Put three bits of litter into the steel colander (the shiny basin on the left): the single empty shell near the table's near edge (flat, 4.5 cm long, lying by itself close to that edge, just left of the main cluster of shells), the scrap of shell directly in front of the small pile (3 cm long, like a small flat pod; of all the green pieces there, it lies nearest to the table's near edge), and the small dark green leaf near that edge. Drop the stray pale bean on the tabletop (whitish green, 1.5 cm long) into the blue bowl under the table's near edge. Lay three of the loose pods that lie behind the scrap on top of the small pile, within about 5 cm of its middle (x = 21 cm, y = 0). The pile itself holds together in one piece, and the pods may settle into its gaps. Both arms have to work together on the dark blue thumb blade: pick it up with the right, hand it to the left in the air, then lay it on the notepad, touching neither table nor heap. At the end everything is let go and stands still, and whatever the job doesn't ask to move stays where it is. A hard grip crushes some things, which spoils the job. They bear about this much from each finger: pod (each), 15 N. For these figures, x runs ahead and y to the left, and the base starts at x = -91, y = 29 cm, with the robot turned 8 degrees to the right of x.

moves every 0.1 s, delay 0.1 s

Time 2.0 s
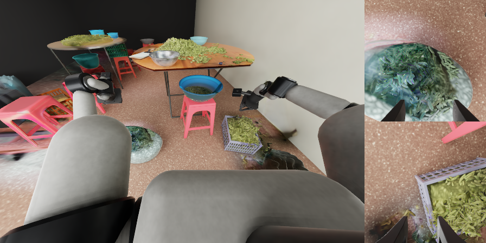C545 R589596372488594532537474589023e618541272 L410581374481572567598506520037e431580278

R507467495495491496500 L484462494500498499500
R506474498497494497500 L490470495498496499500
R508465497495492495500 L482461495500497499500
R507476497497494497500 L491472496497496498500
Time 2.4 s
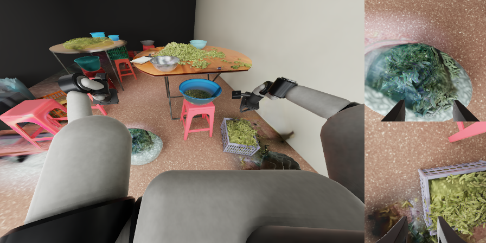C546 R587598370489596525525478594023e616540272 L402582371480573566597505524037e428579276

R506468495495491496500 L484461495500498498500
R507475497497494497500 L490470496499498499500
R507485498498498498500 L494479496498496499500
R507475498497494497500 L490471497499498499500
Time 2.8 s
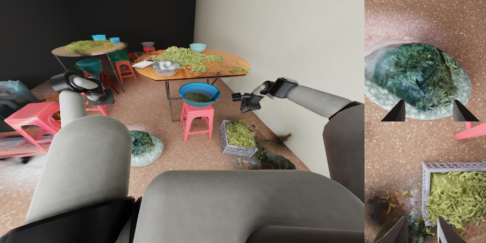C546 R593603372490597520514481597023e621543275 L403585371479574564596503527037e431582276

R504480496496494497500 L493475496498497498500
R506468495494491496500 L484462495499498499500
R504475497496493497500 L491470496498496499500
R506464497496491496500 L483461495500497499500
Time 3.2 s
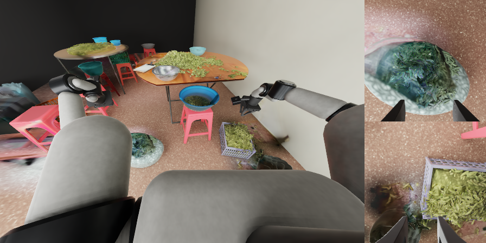C546 R589604366492599513504487599023e615543272 L396586368481576563596501528037e426580275

R505475498497494497500 L491472496498496499500
R506468495495491496500 L485464495499497499500
R505477497496493497500 L492472496498496499500
R505478497497495498500 L495482497499497499500
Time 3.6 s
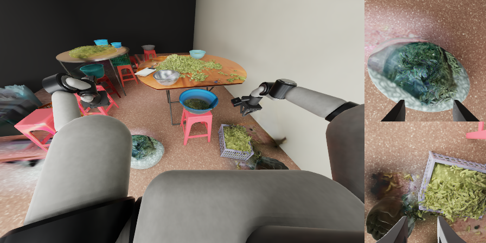C546 R587604365495600508491492599023e612542273 L388586365479577561595500532037e422579273

R504481498497496498500e498474503 L499491499
R504484497497496498500e498478502 L499496499
R505484499498497498500 L498499498
R505487499498497498500 L498500498
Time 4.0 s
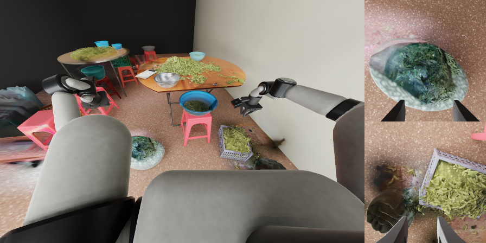C546 R589604367498600504484495599023e614540277 L390587368479577561594499533037e425579276

R505491498498498499500 L498501498
R506492498498499499500 L498500498
R505492498498498499500e499487501
R506490499498498498500e498485501
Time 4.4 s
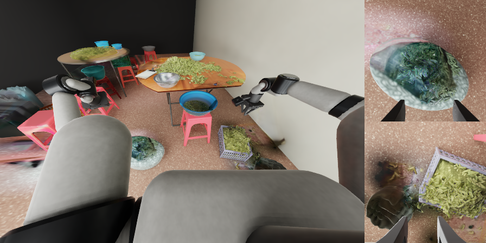C546 R589601366499600502480498598023e613539277 L389588368479577560594499534037e425580276

R505492500
R504495501
R504500499
R503501498
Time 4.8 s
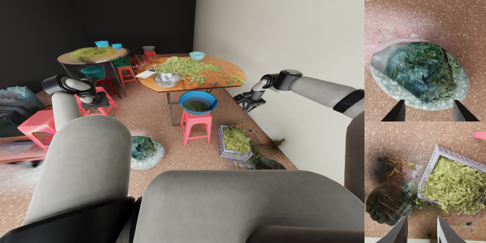C546 R590598367500600502478498598023e613535278 L389588368479577560594499534037e425580276

R503501498
R503501498
R503500499
R502500499
hold
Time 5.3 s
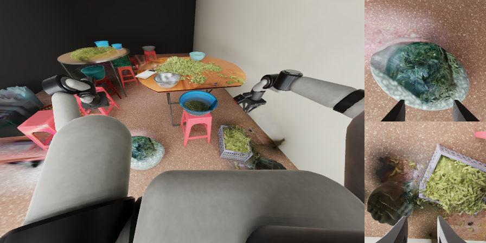C546 R590599367500600501479499598023e613535278 L389588368479577560594499534037e425580276

hold
B505500500
B510500499
B515500500
B518499500
B519499500
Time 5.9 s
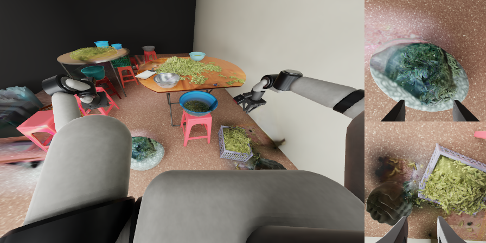C546 R596599364500600501479499598023e618536275 L395588366479577560594499534037e430580274

B519499500
B519499500
B519499500
B519499500
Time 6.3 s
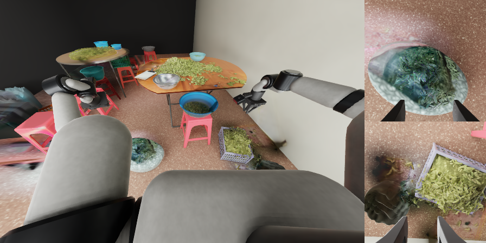C546 R593599365500600501479499598023e615535276 L392588366479577560594499534037e427580274

B519499500
B519499500
B519499500
B519499500
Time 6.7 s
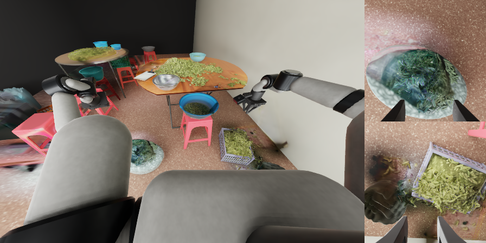C546 R594601364500600501479499598023e616538275 L392590366479577560594499534037e428582274

B519499500
B519498500
B519498500
B519498500
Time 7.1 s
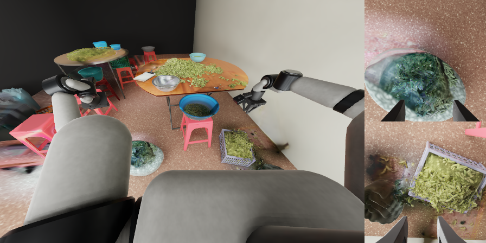C547 R588598367500600501478499598023e611535278 L387587367479577560594499534037e423579276

B519499500
B519499500
B519499500
B519499500
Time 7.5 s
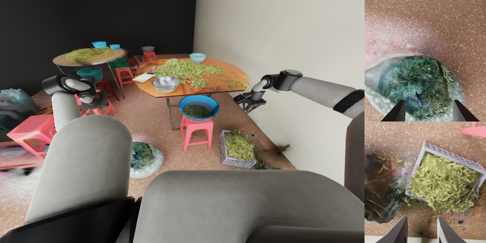C546 R592602367500600501480499598023e613539277 L391591370480577560595499533037e425583278

B519499500
B519499500
B519499500
B519498500
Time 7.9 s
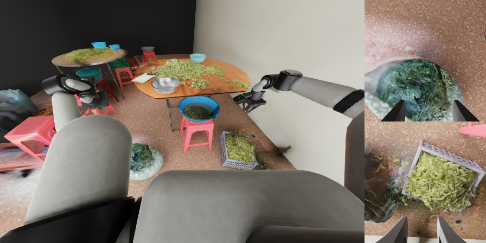C546 R593598363500600501478499598023e616535274 L391587362478577560594499535037e428579271

B519498500
B519498500
B519499500
B519499500
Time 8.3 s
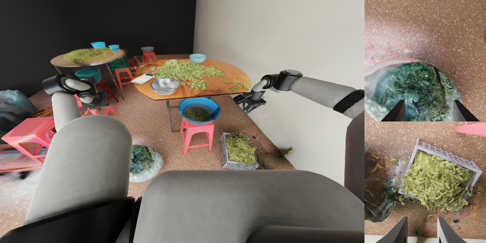C546 R599597367500600501479499598023e621534278 L398586368479577560594499534037e433578276

B519499500
B520499500
B520499500
B520499500
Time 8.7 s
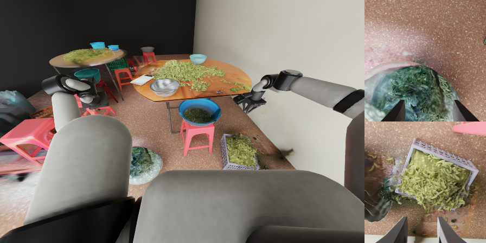C546 R594599367500600501478499598023e617535278 L393588367478577560594499535037e429580276

B519499500
B519498500
B519498500
B519498500
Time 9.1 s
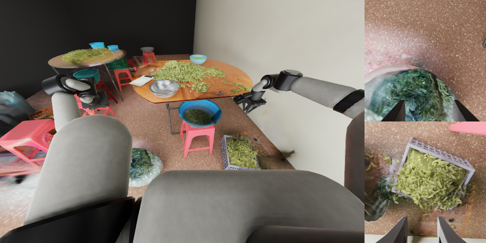C546 R596598366500600501478499597023e620535277 L395587365478577560594499535037e432579274

B519499500
B519499500
B519499500
B519499500
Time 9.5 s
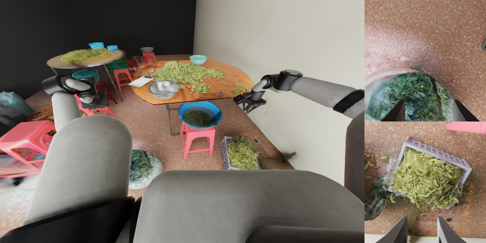C545 R594597365500600501479499598023e616534276 L393586367479577560594499533037e428578276

B519499500
B519499500
B519499500
B519499500
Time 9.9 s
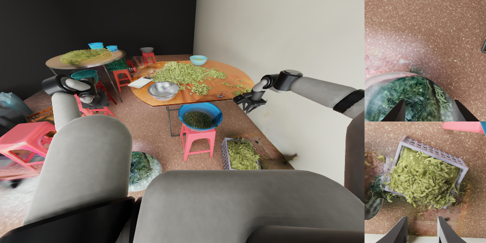C546 R594598365500600501479499598023e617535276 L393587367479577560594499534037e429579275

B519498500
B519498500
B519498500
B519499500
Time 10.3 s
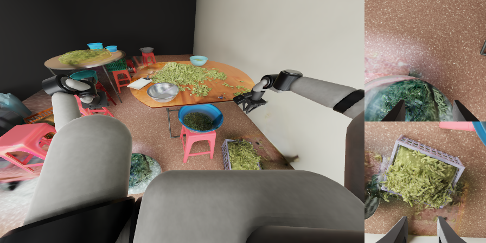C545 R590592367500600501479499598023e612529278 L389581370479577560594499533037e424573278

B519499500
B519499500
B519499500
B519499500
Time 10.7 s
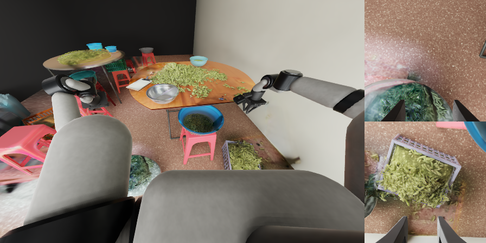C547 R590598365500600501479499598023e612535276 L389587367479577560594499533037e424579275

B519499500
B519499500
B519498500
B519498500
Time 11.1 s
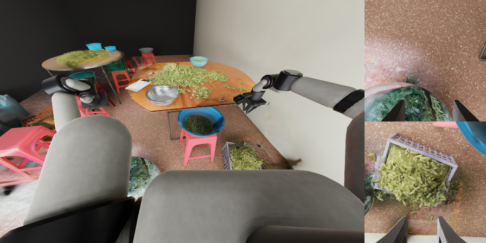C546 R593599363500600501479499598023e615536274 L392588365479577560594499533037e427580274

B520498500
B520499500
B520499500
B519499500
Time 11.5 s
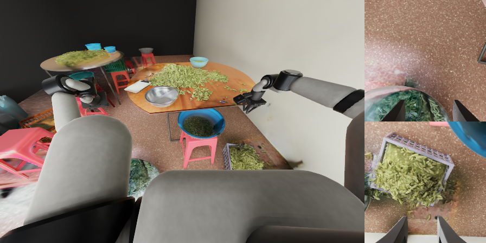C546 R588600367500600501478499598023e611537278 L387589367478577560594499534037e423581275

B519499500
B519499500
B519499500
B519499500
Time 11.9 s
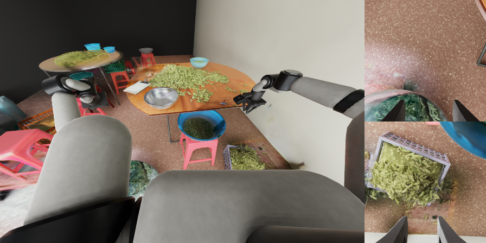C546 R597596369500600501479499598023e619533280 L396585371479577560594499534037e431577279

B519498500
B519498500
B519498500
B519499500
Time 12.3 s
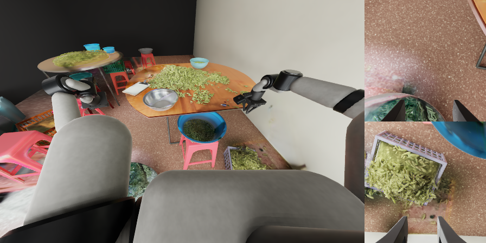C546 R595597367500600501479499598023e617533278 L394586368479577560594499534037e429578276

B519499500
B519499500
B519499500
B519499500
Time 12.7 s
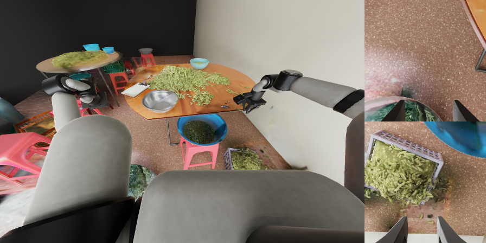C546 R594601364500600501480499598023e615538275 L393590368480577560595499533037e427582276

B519499500
B519499500
B519498500
B519498500
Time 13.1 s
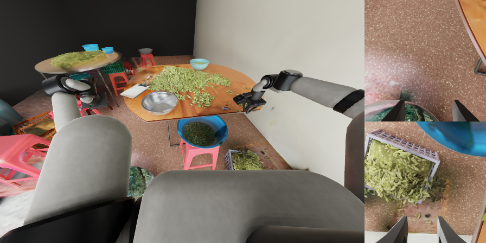C546 R589600363500600501480499598023e611536274 L388589366479577560594499533037e423581274

B519498500
B519499500
B519499500
B519499500
